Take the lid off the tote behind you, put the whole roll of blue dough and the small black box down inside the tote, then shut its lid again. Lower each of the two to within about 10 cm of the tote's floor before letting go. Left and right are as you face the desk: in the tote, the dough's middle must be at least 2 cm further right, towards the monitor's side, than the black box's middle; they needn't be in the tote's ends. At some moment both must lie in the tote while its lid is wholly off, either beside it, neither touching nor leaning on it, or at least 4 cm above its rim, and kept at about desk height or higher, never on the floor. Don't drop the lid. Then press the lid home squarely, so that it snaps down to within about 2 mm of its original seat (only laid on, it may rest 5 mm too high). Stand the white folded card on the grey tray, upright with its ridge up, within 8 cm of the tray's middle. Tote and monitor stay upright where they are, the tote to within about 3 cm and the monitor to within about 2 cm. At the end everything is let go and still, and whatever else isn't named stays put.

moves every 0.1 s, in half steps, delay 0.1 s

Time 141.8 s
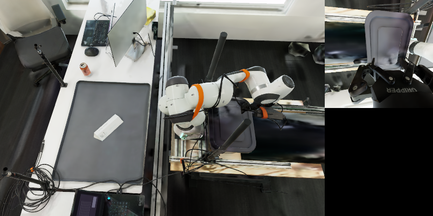C564 R630782379486599501401486506088e521706361

hold
hold
hold
hold
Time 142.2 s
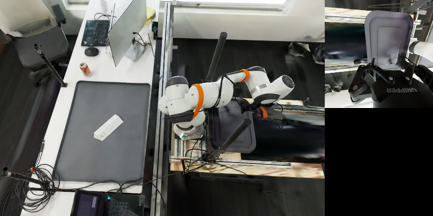C564 R630782379486599501401486506088e521706361

hold
hold
hold
hold
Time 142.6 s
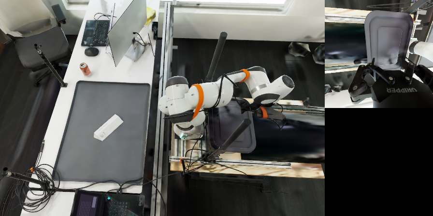C564 R630782379486599501401486506088e521706361

hold
hold
hold
hold
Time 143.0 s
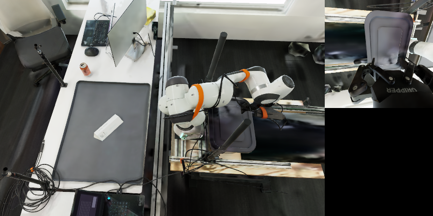C564 R630782379486599501401486506088e521706361

done
